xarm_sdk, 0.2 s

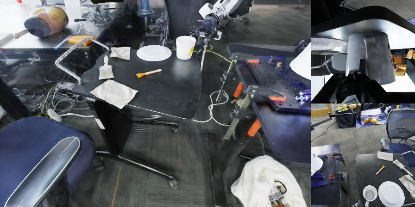R 332 -339 61, 49 78 -40, -84 55 4, 60. Camera 438 463 377, 10 -71 -70, -99 -13 -1
arm.set_servo_cartesian([332.5, -339.1, 60.5, 174.4, 66.5, -128.2])
arm.set_gripper_position(582)

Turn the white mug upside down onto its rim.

arm.set_servo_cartesian([348.1, -347.5, 48.4, 178.6, 84.8, -125.6])
arm.set_gripper_position(578)
